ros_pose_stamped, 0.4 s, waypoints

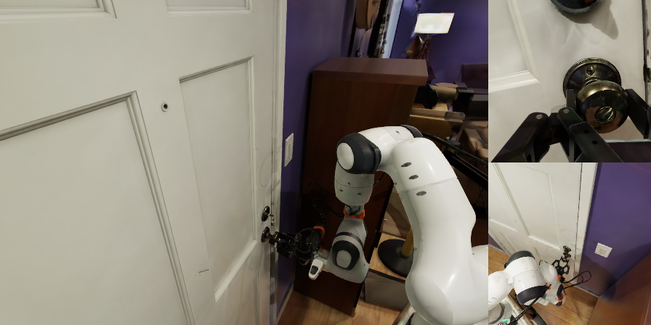R 546 -22 -183, 94 35 0, 35 -92 -19, 52. Camera 24 517 609, 68 -53 -50, -63 -78 -4
pose: {position: {x: 0.5457, y: -0.0218, z: -0.1829}, orientation: {x: -0.703, y: -0.060, z: -0.682, w: 0.192}}
gripper: {position: 0.0521}

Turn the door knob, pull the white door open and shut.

pose: {position: {x: 0.4576, y: -0.0442, z: -0.1818}, orientation: {x: -0.708, y: -0.013, z: -0.686, w: 0.168}}
gripper: {position: 0.0114}
